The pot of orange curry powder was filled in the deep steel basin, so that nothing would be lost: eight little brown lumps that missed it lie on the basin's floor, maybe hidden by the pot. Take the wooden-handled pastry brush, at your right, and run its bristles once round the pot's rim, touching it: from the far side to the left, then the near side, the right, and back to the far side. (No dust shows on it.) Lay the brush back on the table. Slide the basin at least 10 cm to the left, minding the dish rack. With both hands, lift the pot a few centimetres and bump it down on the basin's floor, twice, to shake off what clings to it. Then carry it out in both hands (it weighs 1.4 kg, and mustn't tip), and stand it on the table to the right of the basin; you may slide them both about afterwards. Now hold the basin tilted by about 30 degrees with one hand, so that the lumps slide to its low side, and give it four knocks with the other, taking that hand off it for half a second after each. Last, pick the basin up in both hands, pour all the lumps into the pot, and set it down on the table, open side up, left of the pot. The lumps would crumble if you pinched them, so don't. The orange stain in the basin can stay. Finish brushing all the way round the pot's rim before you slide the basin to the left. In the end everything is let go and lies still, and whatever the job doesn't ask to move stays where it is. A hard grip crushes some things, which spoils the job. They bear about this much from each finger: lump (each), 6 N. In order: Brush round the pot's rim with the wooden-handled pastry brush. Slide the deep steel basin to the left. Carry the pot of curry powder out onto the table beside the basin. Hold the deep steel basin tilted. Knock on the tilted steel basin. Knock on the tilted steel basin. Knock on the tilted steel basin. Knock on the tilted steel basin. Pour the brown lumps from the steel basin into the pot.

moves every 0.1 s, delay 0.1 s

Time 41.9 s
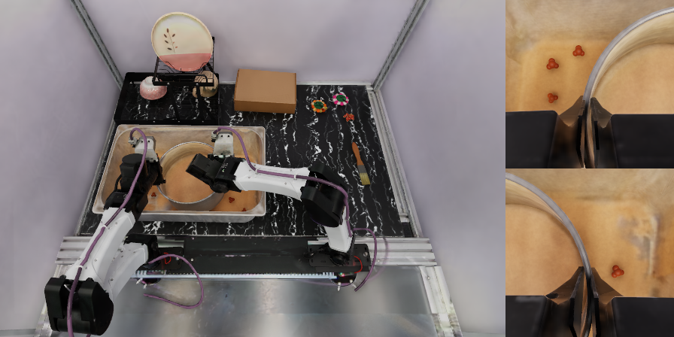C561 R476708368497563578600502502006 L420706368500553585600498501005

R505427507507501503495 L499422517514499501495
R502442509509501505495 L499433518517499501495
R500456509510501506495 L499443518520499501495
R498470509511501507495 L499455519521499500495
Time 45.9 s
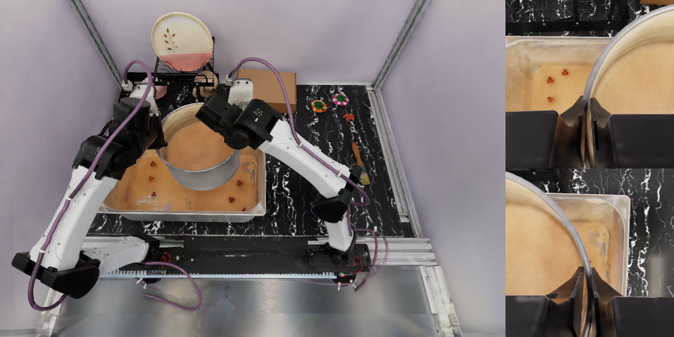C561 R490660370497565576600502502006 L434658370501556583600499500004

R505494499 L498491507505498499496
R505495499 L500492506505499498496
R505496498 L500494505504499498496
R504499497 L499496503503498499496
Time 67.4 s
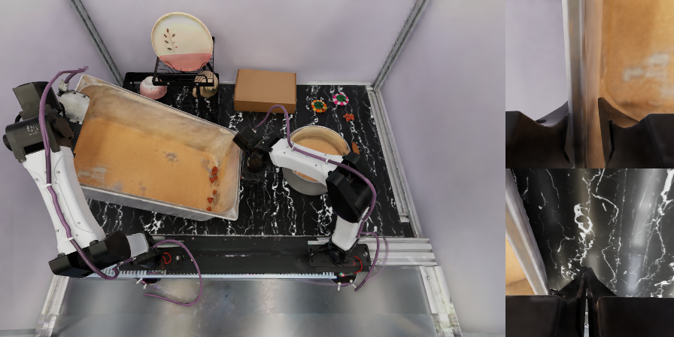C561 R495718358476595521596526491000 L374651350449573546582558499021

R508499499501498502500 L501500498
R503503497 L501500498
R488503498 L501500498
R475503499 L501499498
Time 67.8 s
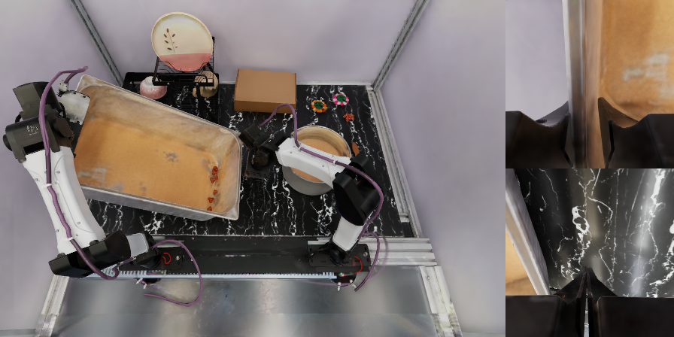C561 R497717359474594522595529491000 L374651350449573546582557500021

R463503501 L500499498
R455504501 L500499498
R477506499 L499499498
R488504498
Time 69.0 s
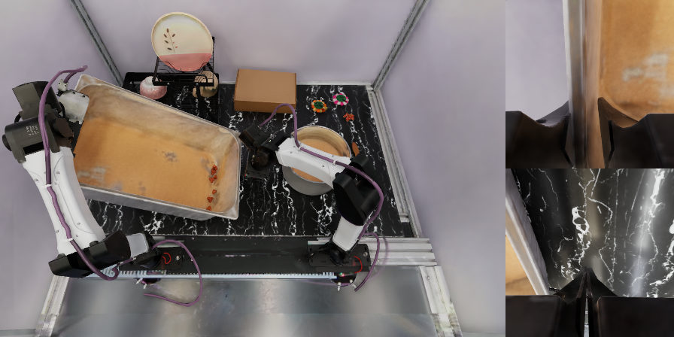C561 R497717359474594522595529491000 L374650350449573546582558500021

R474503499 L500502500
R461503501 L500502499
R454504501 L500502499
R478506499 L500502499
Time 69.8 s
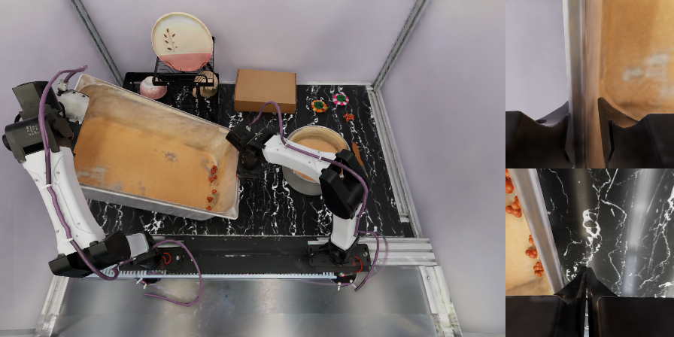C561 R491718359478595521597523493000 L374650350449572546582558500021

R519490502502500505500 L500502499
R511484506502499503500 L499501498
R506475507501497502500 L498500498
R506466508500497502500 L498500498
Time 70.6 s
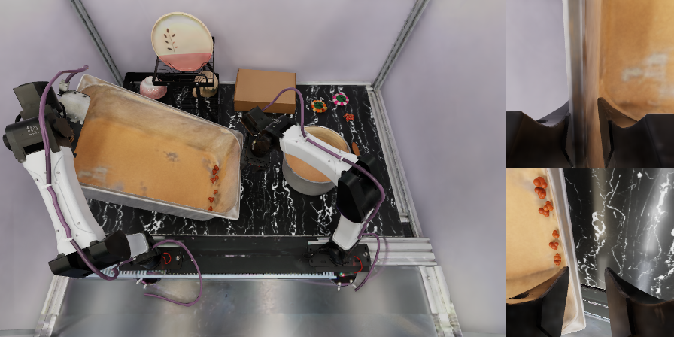C561 R495704366467591524593536492040 L375651350450573546582557499020

R491508504487491510519 L498500498
R490511502488491509510 L499500498
R489506502491492510500 L499500498
R489501503493493510500
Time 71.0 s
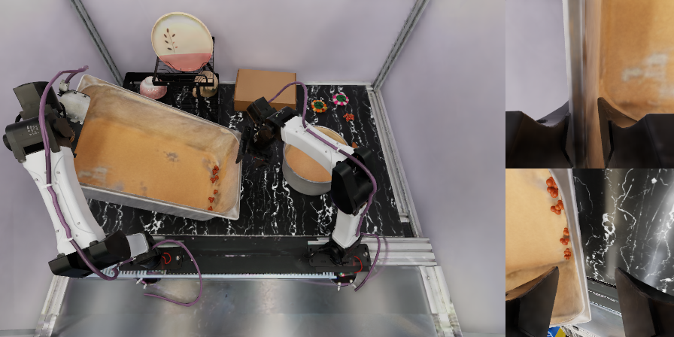C561 R494704369458590513590543491060 L375651350450573546582557499020

R490500504494494510500 L498500498
R490501505495495509500 L498499499
R491502506496495508500 L499499499
R490502507496495508500
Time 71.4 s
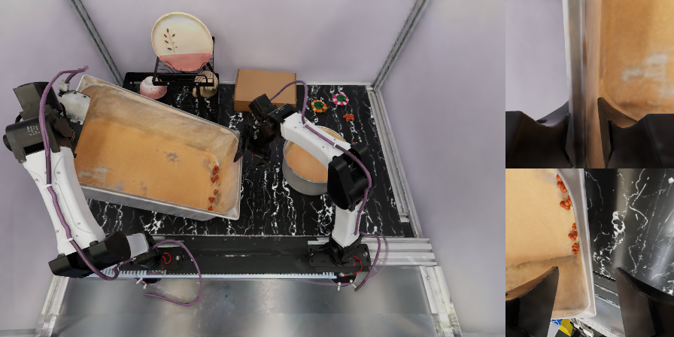C561 R492705370451587506586549491060 L375651350450573546582557499020

R491501506498496507500
R494501505499496506500 L498499499
R496501502499497504500 L498499499
R497502502499497503500 L498499499
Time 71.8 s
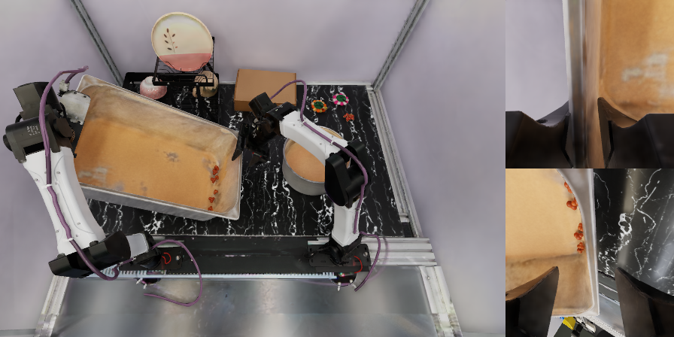C561 R490704371448585504585553491060 L375651350450573546582557499020

R498502502500497503500
R498502502500498502500
R498502502
R499502502
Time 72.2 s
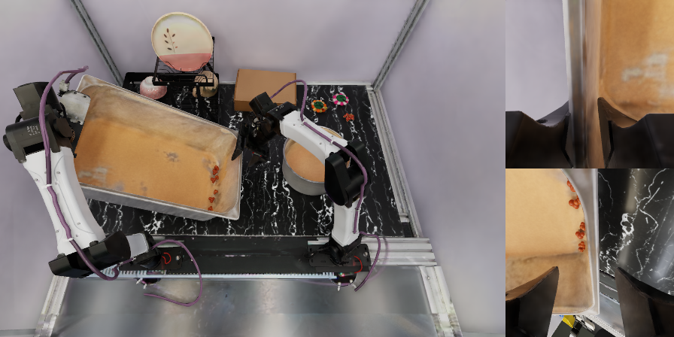C561 R490704371446584503584554492060 L375651350450573546582557499020

R499502501
hold
hold
hold
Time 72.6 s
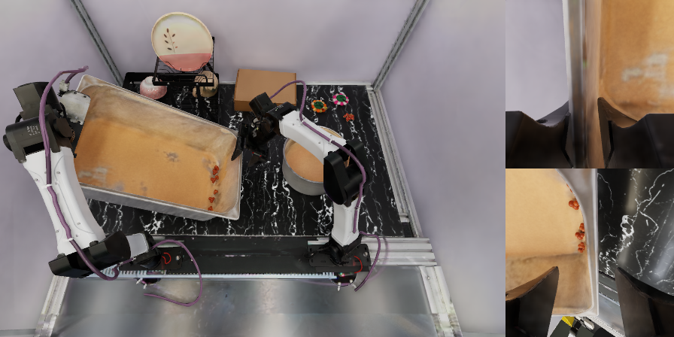C561 R489705372446584502584554493060 L375651350450573546582557499020

hold
R496509500498498502500
R492520501497497504500
R487526503497495507500
R484529504497495509500
R483529502497495511500
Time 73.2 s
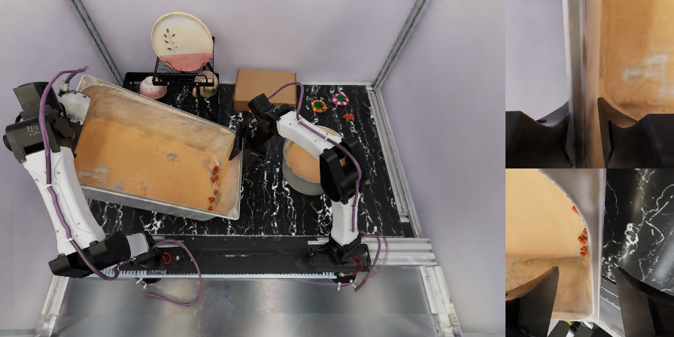C561 R487709373442581500581558494060 L375651350450573546582557499020

R481528501497495513500
R479523499497495516488
R478519497497495519488
R481514492496496519491
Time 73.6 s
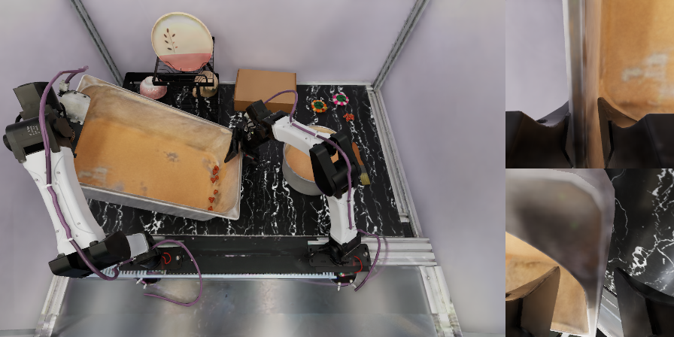C561 R481716375432574496574568497053 L375651350450573546582557499020

R483510490495497518500
R489506490495498513500
R494504491495499508500
R498505492496500503500
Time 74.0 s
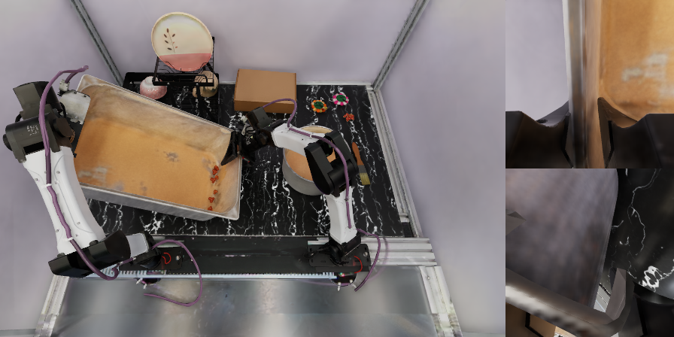C561 R476718374422562493562578500049 L375651350450573546582557499020

R502504493496501500500
R503505492496501499460
R503506492495501498460
R504508492495502497463
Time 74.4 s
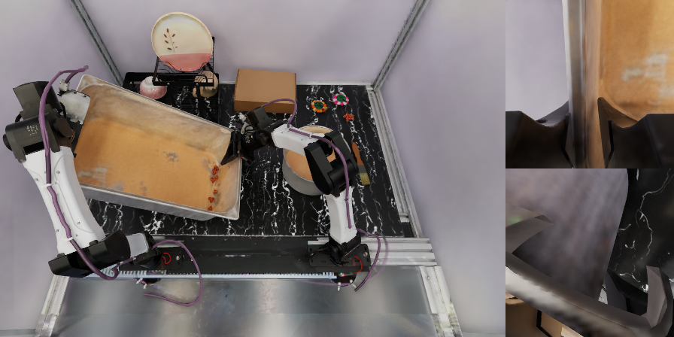C561 R476717375420560494560580503029 L374650350449573546582558500021

R502505490492502498482 L503503501
R502504489492502499482 L503503501
R502504490492502499482 L503504501
R506494493495503498490 L505499501502501498490
R509484497498503498490 L508494501504502498490
R515477499500503497490 L512490502507502497490
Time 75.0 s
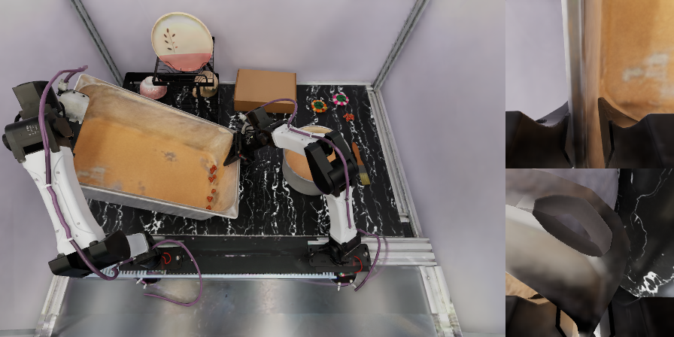C561 R476718375421561495561579504019 L374650350448572546581558500021

R520471502502504496490 L516486502510503496490
R527460507505504496484 L520480503515502495490
R533449513509504497485 L522474505519502494490
R537436521516504498487 L524466507524502494490
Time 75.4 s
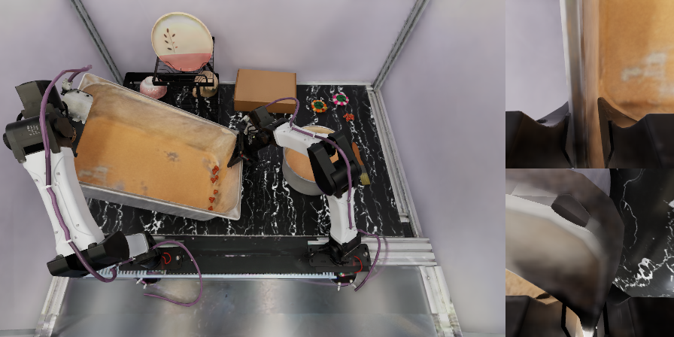C561 R480717374426567494567574499013 L377649350451573547582557497020

R538423526521502501489 L523457509529500496490
R539415529524503502489 L521451510533499498490
R539413529526503502489 L520449510534498499490
R539413527526502502490 L518453511533497498490
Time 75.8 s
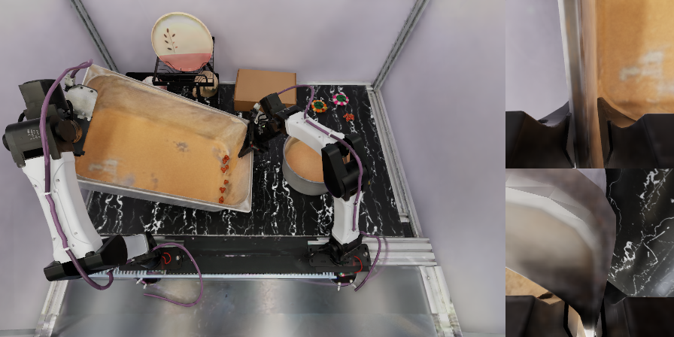C561 R491707380430571503571570504012 L384646351457571556585552499019

R538413525526502503490 L517456513532496498490
R537414524526502503490 L516457515533495499490
R537413522527502504490 L515455515533494499490
R537413521527501505490 L514453514535493499490
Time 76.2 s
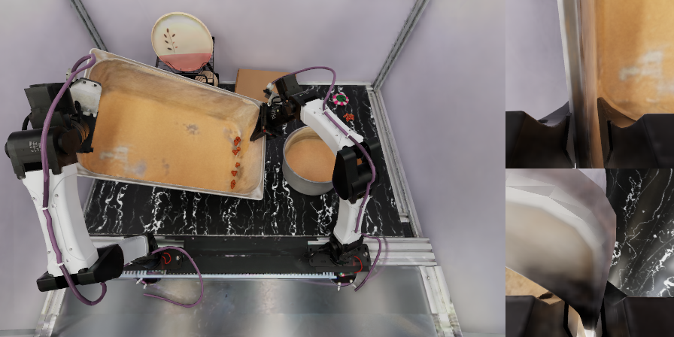C561 R502692389432572517574566514012 L393640354462561569587548505019

R537413520527500505490 L513452514536492499490
R538415518527500506490 L513452515537491499490
R538418516526499506490 L513451514538489498490
R538419514526498507490 L513451513538488498490
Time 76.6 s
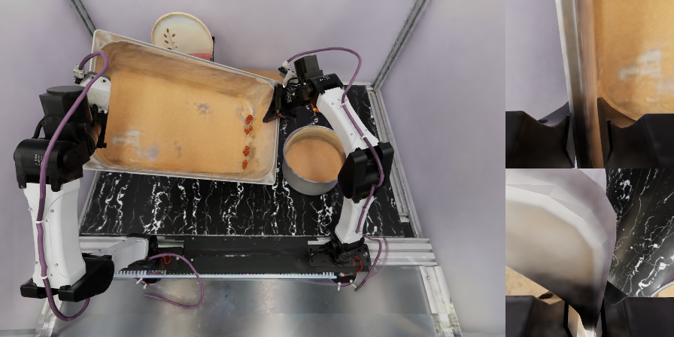C561 R513678399434568532575562524012 L403635357466548581588546509019

R539418511527497507490 L513450511539486496490
R539417508528496507490 L514450509539486496490
R539418504529495507490 L515452507538485495490
R540419500531494507490 L518457505537485493490
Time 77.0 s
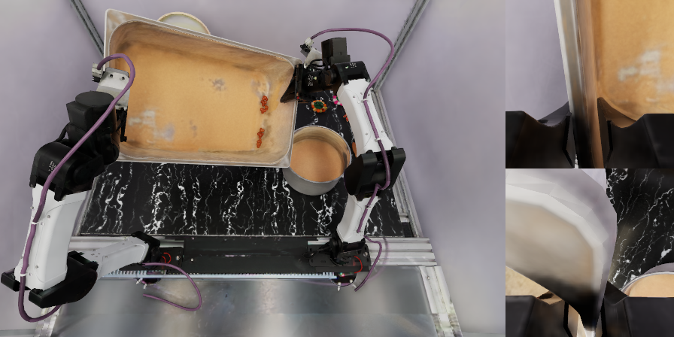C561 R526665407435560545575557533012 L414629362470531590588545514019

R540421497532493507490 L521462504535484491490
R539432494530493506490 L525472504530486491490
R538437493529493505490 L527480503525488491490
R531441492527494505490 L523489502519490493490
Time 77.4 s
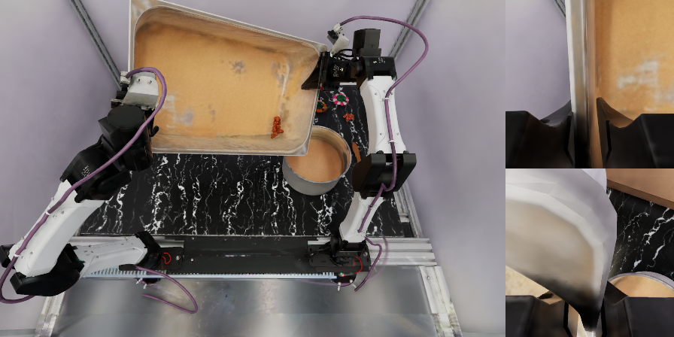C561 R543657413434551556575553539012 L432625365473506596589540522018

R526444491526494504490 L520496501514492494490
R516449488521496503490 L509497500510493494490
R509453487517497503490 L502499499506495495490
R501454485515497503490 L494498498504495495490
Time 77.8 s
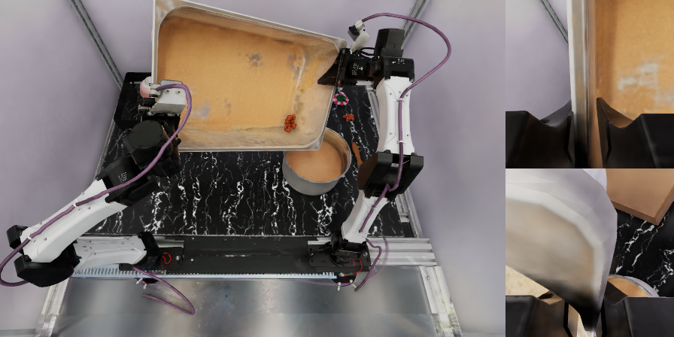C561 R552655415434546560575551543012 L441625366474498596589539525018

R497455485514497503490 L490497498503495495490
R496455485514497502490 L490498499503495494490
R497456485514497502490 L489498500503496494490
R497456485514497502490 L489499500503496494490
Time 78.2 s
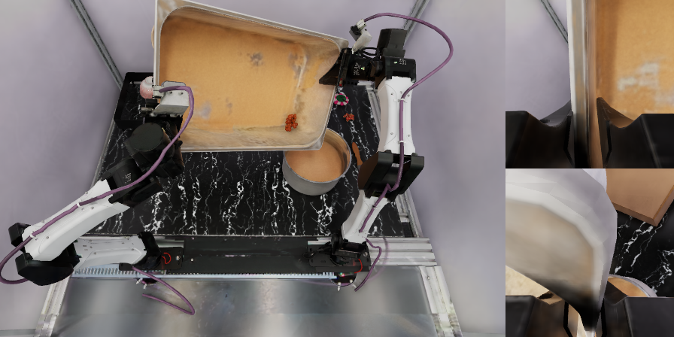C561 R553655415434545560575551543012 L441625365473497596588539526018

R497456485514497502490 L489499500503496494490
R496456485514497502490 L490498500503496494490
R496457485513497502490 L489498499502496494490
R494460486513497503490 L490498499502496495490
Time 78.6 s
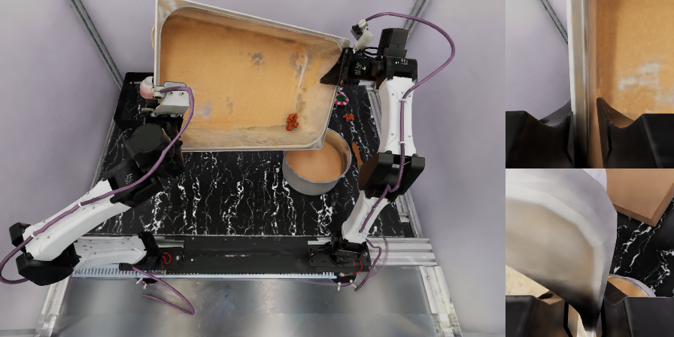C561 R554653414435545561575549543012 L441625366473496596589538526018

R493465488511496503490 L490499499502496495490
R492468490511496503490 L490499499501496495490
R491470491510495503490 L490500499501496496490
R491470491510495503490 L490500499501496496490
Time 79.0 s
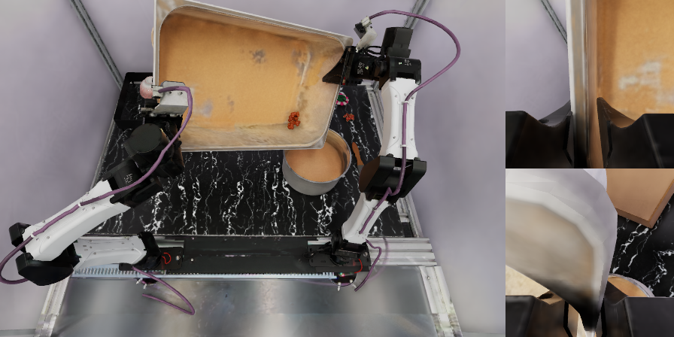C561 R554651413436544563576548543012 L441625366473496596589538526019

R491470491510495503490 L490500499501496496490
R491471491510495503490 L490500499501496496490
R491472492510495503490 L490500500501496496490
R491473493509495503490 L491500500501496496490
R491474493509495504490 L491501500501496496490
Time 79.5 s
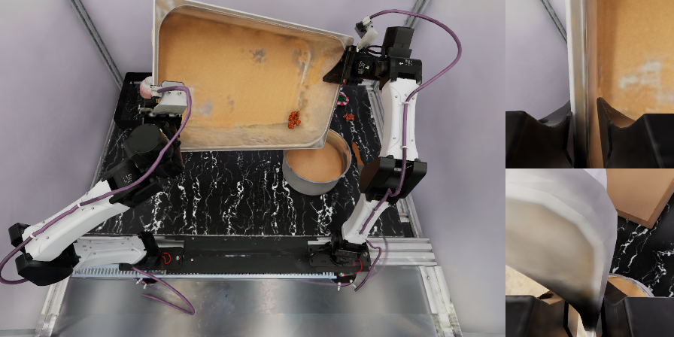C561 R554650413437544564576547544012 L441625365473496596589537526019

R491475493509494504490 L491501500501496496490
R491475493509494504490 L491501500501496496490
R494475492510495504490 L494501502502497496490
R498475491511496504490 L496502503503498497490
R508474490514499504490 L503504510506501497490
R517475489516500505490 L509504516509503498490
R526476491520502506490 L517504525513506499490
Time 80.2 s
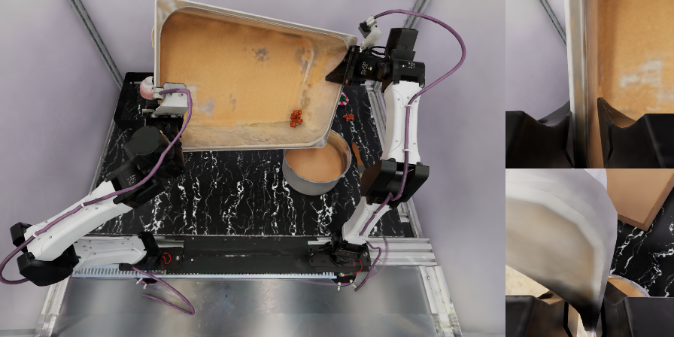C561 R557649412439542567578545543012 L442626367474494596589536526020

R531474495523502506490 L523501531516507500490
R532474500525502507490 L525498535518508500490
R531472505526502507490 L526494537520508500490
R525470505527501508490 L523488535521509501490
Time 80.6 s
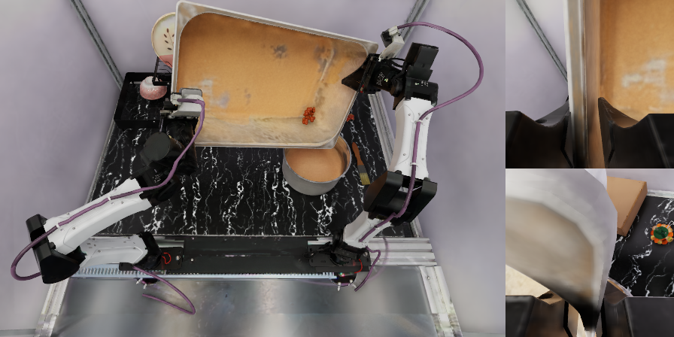C561 R570650410446533578582541540012 L451631375482483597591535523021

R522467503528501508490 L520483533522510501490
R518464497529501507490 L517477530522511502490
R515462492529502507490 L515472526523512502490
R512460486529502507490 L513468522523512502490
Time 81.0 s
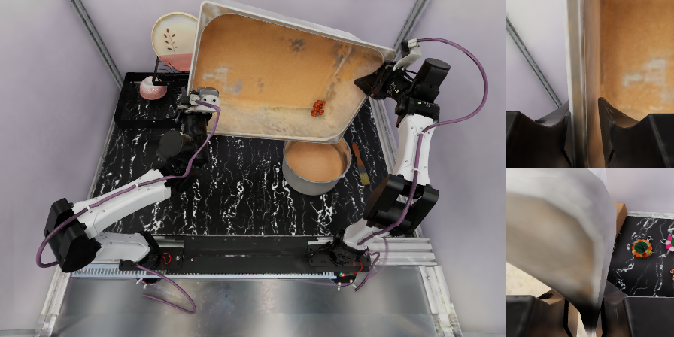C561 R580651411453518586584539537012 L459632385491470595591536520021

R510459482530502506490 L512465518524513503490
R508460478529503506490 L511462515524514503490
R506461474529503506490 L510459512524514504490
R504463470528504506490 L510456509524514504490
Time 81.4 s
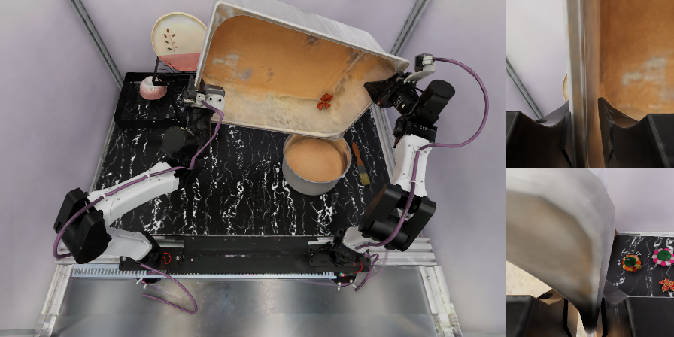C561 R586650406462501592586537535013 L464628391503457590592537515021

R504463468528506506490 L511454507524515504490
R503464466528507506490 L512452506524515504490
R502465466528509506490 L512449504524516505490
R501465465529510506490 L513448502525516505490
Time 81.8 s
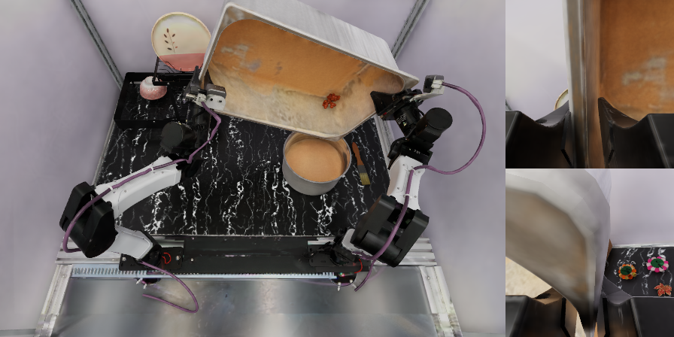C561 R590651398471487595587537532015 L468624395516447583591540508021

R500466464529510506490 L512447499525516504490
R499466463530511505490 L513446497526517504490
R497465462530512504490 L513445494527517503490
R495464461531512504490 L512444491527518503490
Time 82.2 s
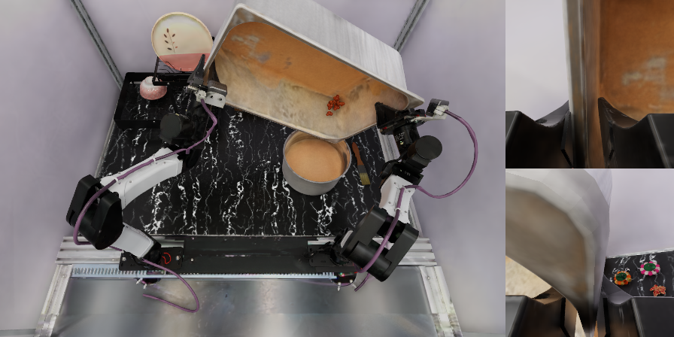C561 R592653389484475595589538525015 L472619399530440574589545501021

R495463459532513503490 L511442488528518502490
R493462458533513502490 L510440484529518502490
R492461457534514501490 L510439481530518501490
R491459456535514500490 L509437477530519500490
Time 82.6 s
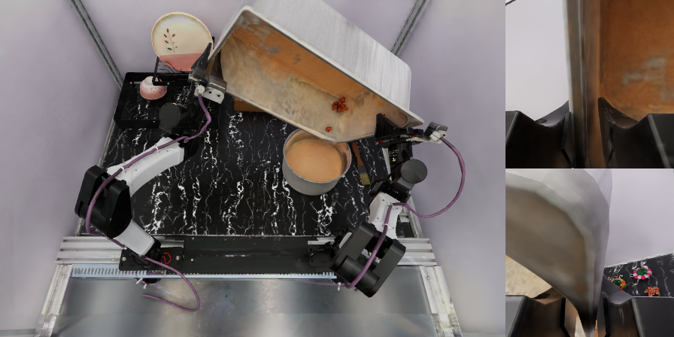C561 R593656380498464593590540517015 L477615403542434562587549494021

R490457456535514499490 L508436473531519499490
R490456464532511498490 L503441470528515498490
R489454464532510496490 L501442467527515497490
R489455465531510496490 L500444465526514496490
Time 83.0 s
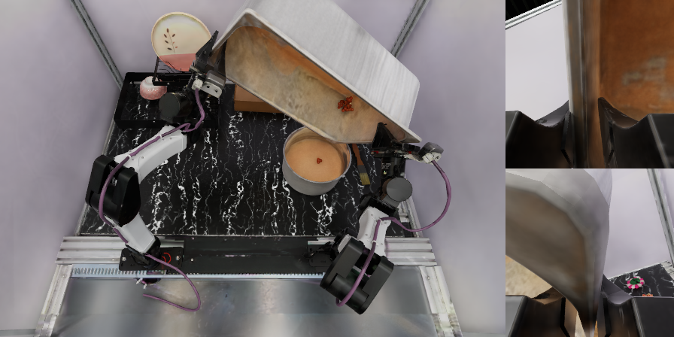C561 R592656373510454588591541511015 L481609405550429549585552489021

R490459466529509496490 L501446466525513497490
R490460466528509496490 L500449466524513496490
R490461468526508495490 L499452465522512496490
R490463469526508495490 L499453465522511496490
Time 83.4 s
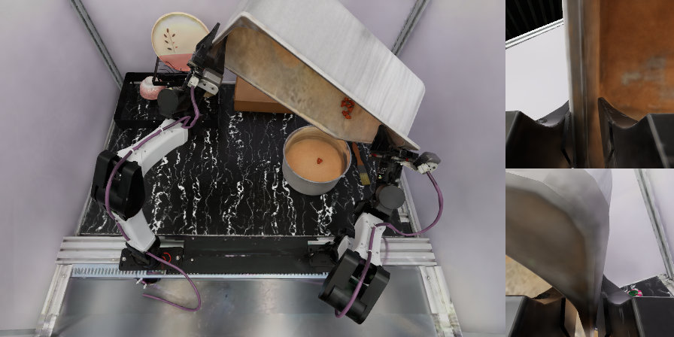C561 R591653369516446583592539508015 L482604405554425538584553487021

R491465472524506496490 L498456466520510496490
R491466472524506496490 L499457466520510496490
R491467472523506495490 L499459466519510496490
R492469473522505496490 L499461467518509496490
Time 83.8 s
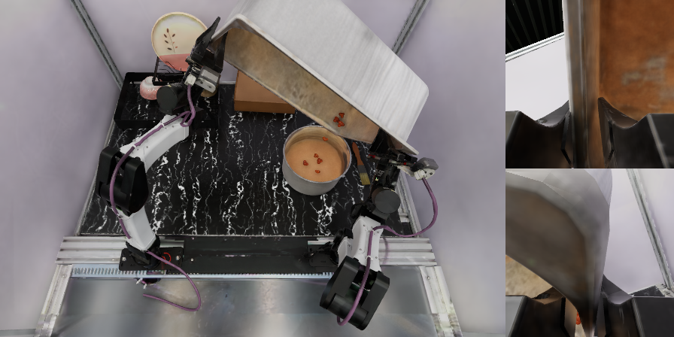C561 R591651367520441578592538506015 L482600404555422530584553486021

R492470474521505496490 L498463466517508497490
R492471475520504496490 L498464467516508497490
R492473477519503496490 L498466468515507497490
R493474478518503496490 L498468469514507497490
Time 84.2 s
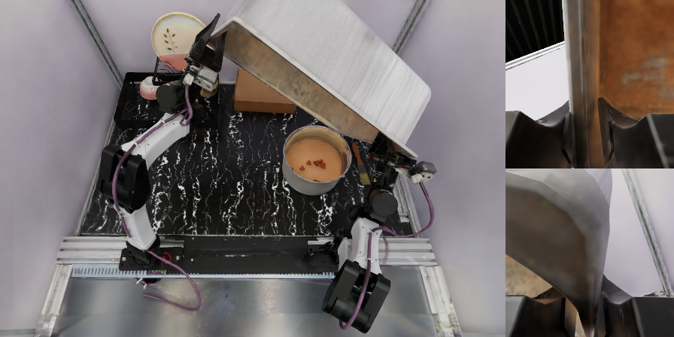C561 R590650365521438575593537505015 L482598403555421526584553486021

R493476479517502496490 L498470471513506497490
R493477481516502497490 L498472472512506497490
R493478481515502497490 L499472472512505498490
R493478482515501497490 L498474474511505497490
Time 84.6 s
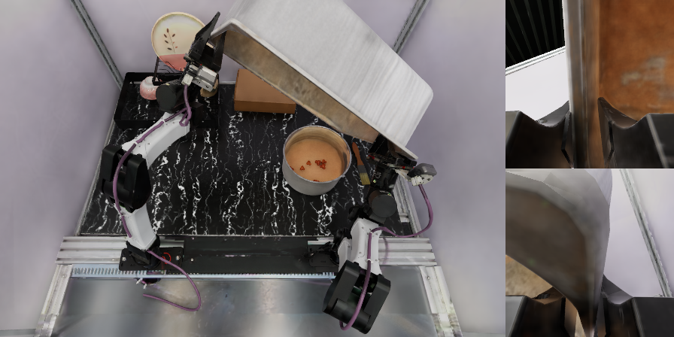C561 R590648364522436573593536505015 L483596402555420524584553487021

R494480483513501496490 L498478476509504497490
R495483486511500496490 L498484481507504497490
R495487490508499497490 L498490487504502498490
R495492493506499498490 L499494493
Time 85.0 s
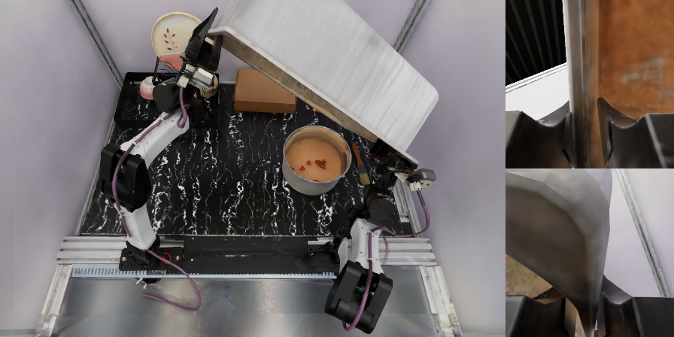C561 R590645361522429567594534505015 L482592397555418515584553488020

R495494495504499498490 L500497496
R495495495504499498490 L500497497
R496493495503499498490 L499497497
R496493495503499498490 L499497497
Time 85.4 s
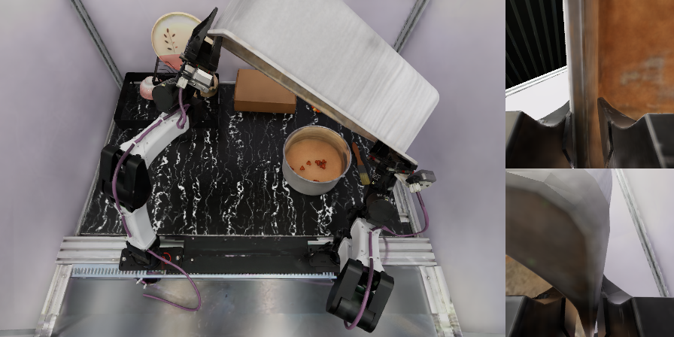C561 R589645361522428566594534506015 L482591397555417514584554489020

R496493495503499498490 L499497497
R496493495503499498490 L499497497
R496493495503499498490 L499498498
R496493495503499498490 L499498498
R490494499499496497490 L489496495497498497490
R485494504495493497490 L478495493495495495490
R479502513485489497490 L466504495489491494490
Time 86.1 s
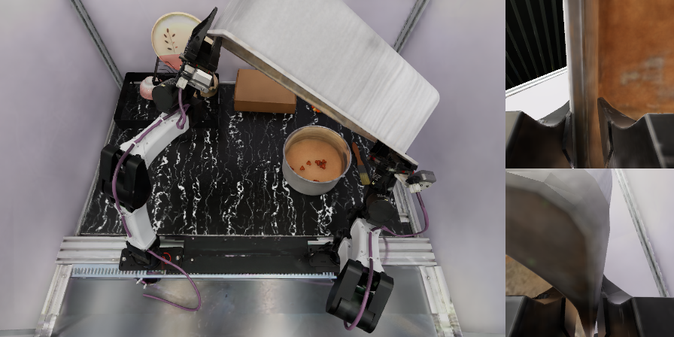C561 R589644360522428566594534506015 L482591396554417514584553489020

R474511523476486497490 L455513501483487493490
R465515530468483496490 L442530509474483492490
R460522535461481495490 L435544517466481492490
R459532542455481496490 L430558519461480492490
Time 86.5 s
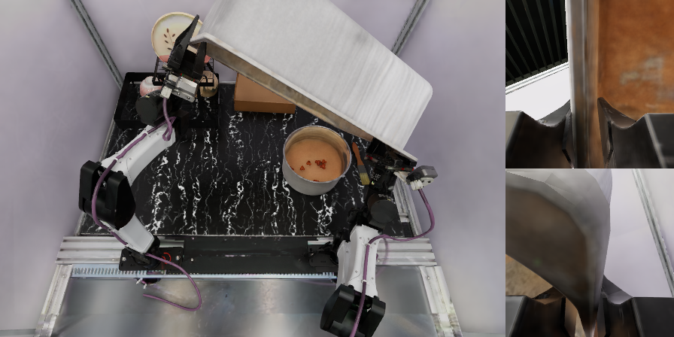C561 R582640360514433573594532512015 L470592389551418526586550491020

R461538545453483496490 L431565518459480492490
R460536539455485494490 L432570515459480492490
R460530530459487492490 L434572510460482492490
R459525520462488490490 L436574504461484492490
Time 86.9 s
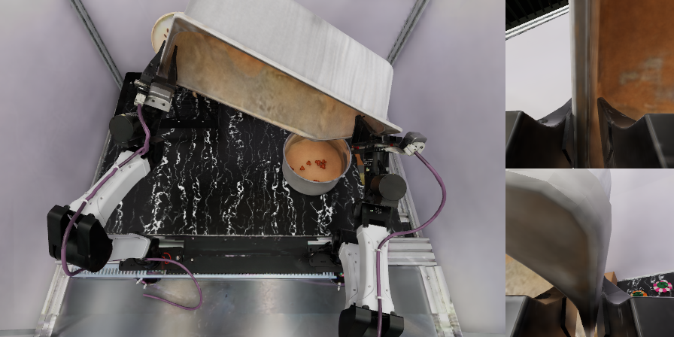C561 R569642370496460592591535520014 L451605388539431561589544493020

R460521513465489489490 L439573498463486491490
R460515508468490488490 L445569491465488491490
R461511506470490488490 L451567488467491492490
R462512504471490489490 L456559484469493492490
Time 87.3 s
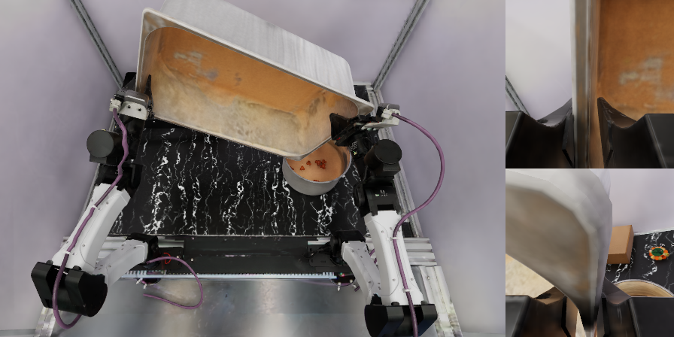C561 R554648376478492597590538523014 L431621383523454586593537496020

R462515501471490489490 L461554483470495491490
R463520498470490490490 L467556483470497491490
R464522496469490490490 L472558484469499491490
R465524492469489491490 L477557486469500492490
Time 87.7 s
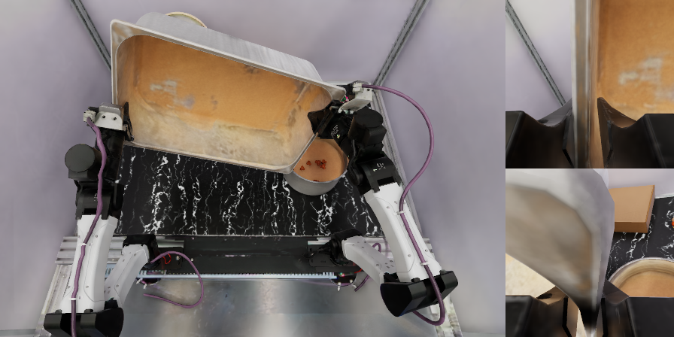C561 R539651379466520592589538525013 L415634373506477597595530501019

R465524489469489492490 L480555487469501493490
R467525486469489493490 L480560492467502492490
R468527483468489494490 L479567496465502490490
R470530481467490494490 L481567495466503490490
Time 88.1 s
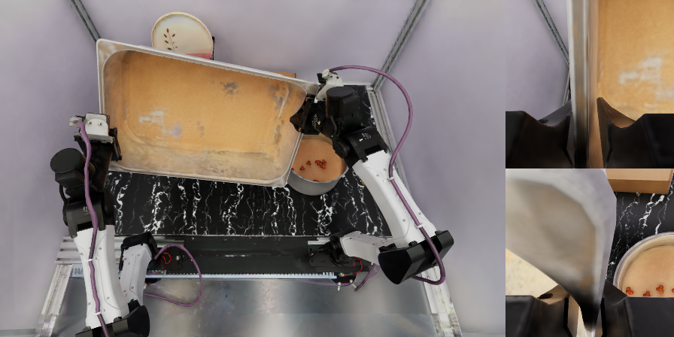C561 R528660382460547578590538523012 L404649364495506600597525504019

R472533478466491495490 L482564492467503490490
R474535475466492495490 L483564490467502490490
R475534472465493496490 L483562487468502491490
R477533470465494496490 L481560485468501491490
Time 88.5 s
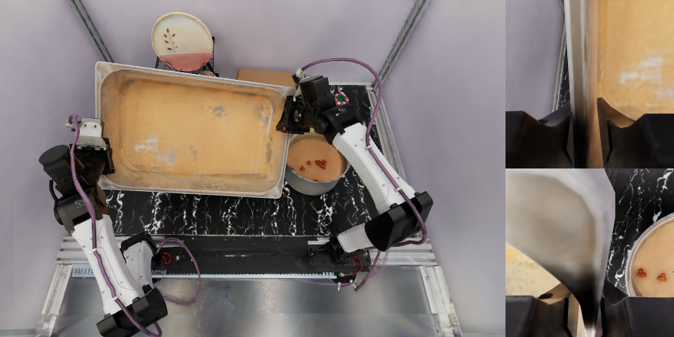C561 R519673382459570558591538519012 L396664358489536593598521504019

R479533468465495497490 L480560484468499491490
R481533466464496497490 L480561484468501491490
R485532465464497497490 L482563484467502491490
R486529464463498496490 L484563484467502491490
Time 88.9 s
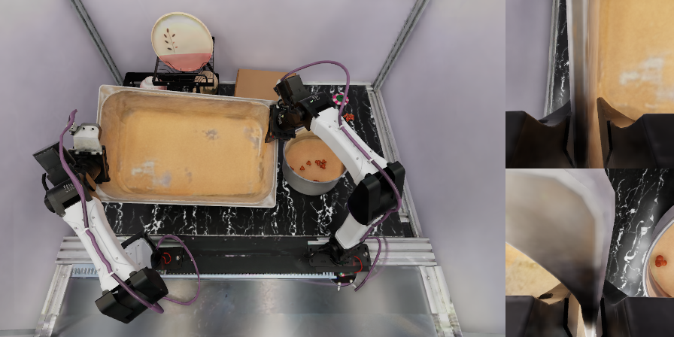C561 R511688380461585534592538512012 L389678353486561578599516505019

R488528463463499496490 L485562485467503491490
R491524464465500496490 L488559487469503490490
R494520464467501496490 L490555487471504490490
R500514467473502496490 L496549490477504490490
